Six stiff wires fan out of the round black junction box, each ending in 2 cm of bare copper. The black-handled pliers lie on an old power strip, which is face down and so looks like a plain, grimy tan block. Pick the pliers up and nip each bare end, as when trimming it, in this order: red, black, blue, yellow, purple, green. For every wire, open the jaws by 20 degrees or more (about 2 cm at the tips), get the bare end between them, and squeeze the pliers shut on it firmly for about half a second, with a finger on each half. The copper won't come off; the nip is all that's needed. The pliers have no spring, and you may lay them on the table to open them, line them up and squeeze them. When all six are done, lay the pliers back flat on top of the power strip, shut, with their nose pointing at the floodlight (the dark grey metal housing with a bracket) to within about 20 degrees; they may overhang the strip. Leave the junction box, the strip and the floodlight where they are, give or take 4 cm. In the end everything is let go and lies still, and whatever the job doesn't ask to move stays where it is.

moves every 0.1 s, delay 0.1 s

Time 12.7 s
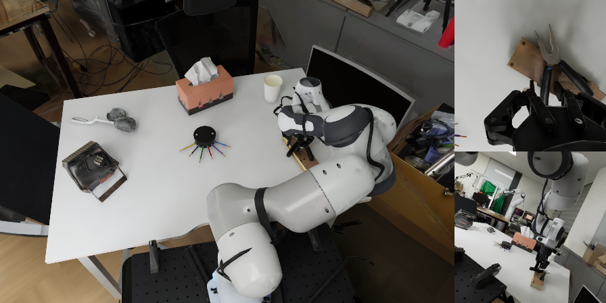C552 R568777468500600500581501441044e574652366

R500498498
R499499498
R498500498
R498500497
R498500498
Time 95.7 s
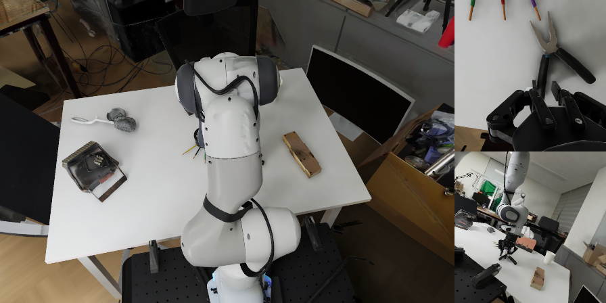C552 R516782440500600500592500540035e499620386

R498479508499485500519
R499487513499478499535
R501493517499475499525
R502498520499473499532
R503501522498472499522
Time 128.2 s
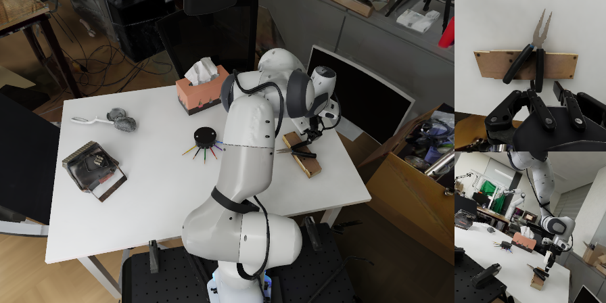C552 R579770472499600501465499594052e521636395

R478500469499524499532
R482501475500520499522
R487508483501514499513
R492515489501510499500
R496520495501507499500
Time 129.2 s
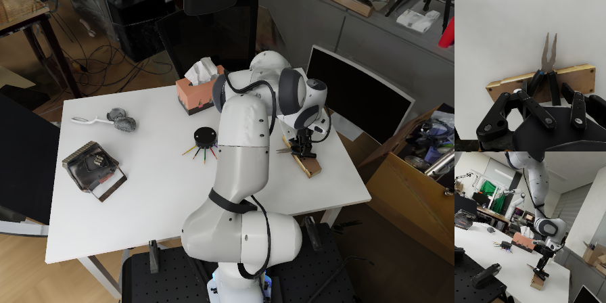C552 R573778464500600498484502599070e517636396

R500496499502504499460
R500495498502504499460
R499495498502504499460
R499495498502504499460
R499494498502504499514
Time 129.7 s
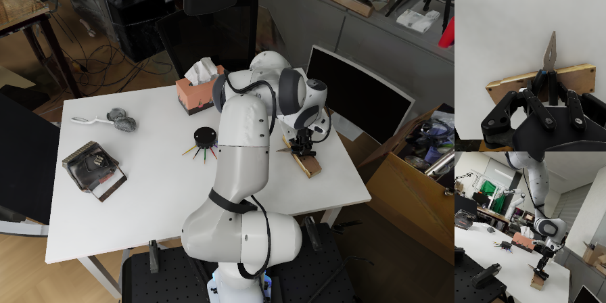C552 R573778464500600498484502599054e517635396

R499494498502504499514
R499489498502504500521
R499485497501504500516
R498473496500503500519
R497463495500502500512
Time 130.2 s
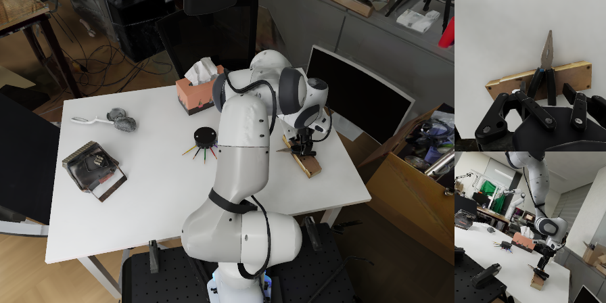C552 R574775465500600501486499599078e516633395

R495449493499502500510
R494438491
R493434489
R493434488497501501500
R493444487497501501500
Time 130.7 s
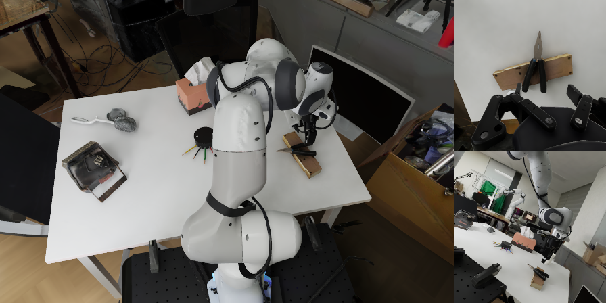C552 R574755467501600503487497599088e514623389

R494454487497501501500
R494470487497500500500
R495481488496500500500
R496492489496500500500
R496497490496501499500
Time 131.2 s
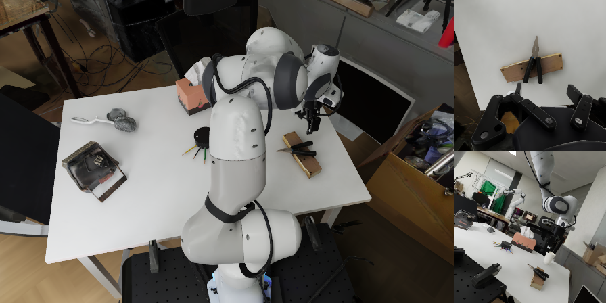C552 R573742466499600503487497599088e512616382

R497499491496501499500
R498500491497501499500
R498499492497500499500
R499499492497500499500
R498498494
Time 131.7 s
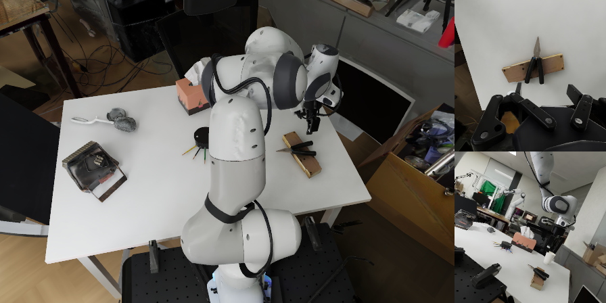C552 R573742465500600502487498599088e512615382

R498498496
R498498498
hold
hold
hold
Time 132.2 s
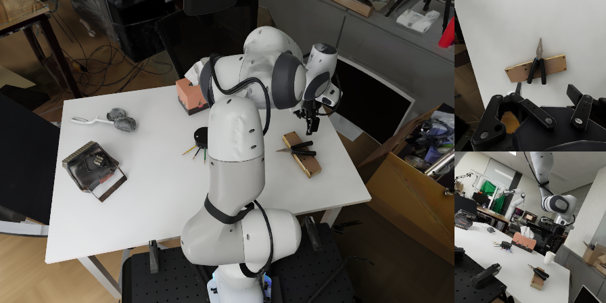C552 R572741464500600500487500599088e511615382

hold
hold
hold
hold
hold
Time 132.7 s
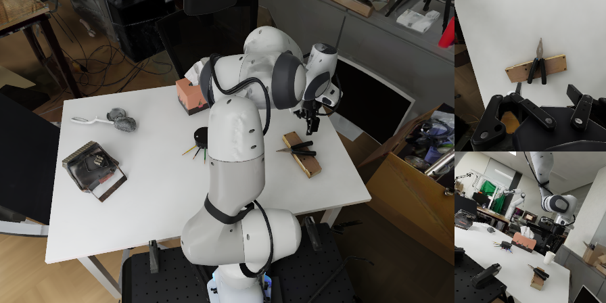C552 R572741464500600500487500599088e511615381

hold
hold
hold
hold
hold
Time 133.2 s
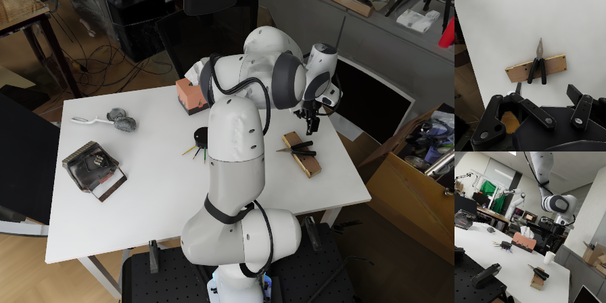C552 R572741464500600500487500599088e511615381

hold
hold
hold
hold
hold
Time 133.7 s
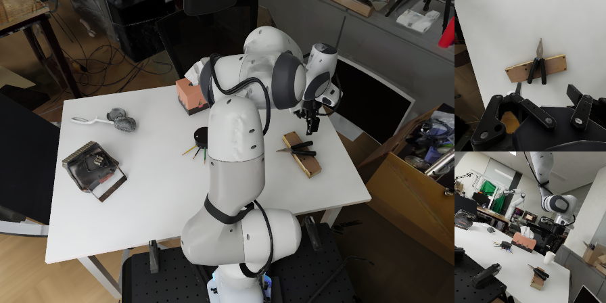C552 R572741464500600500487500599088e511615381

done
